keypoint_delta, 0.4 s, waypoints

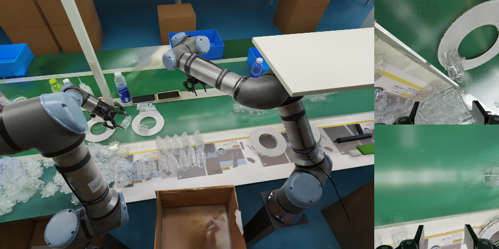R 75 755 853, 37 91 -19, 92 -33 23, 52. L -329 822 689, 72 70 -4, 35 -31 88, 66. Camera 960, 0 77 63, 100 0 0

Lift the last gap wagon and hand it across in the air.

R500500500 L647512544524451430563401492
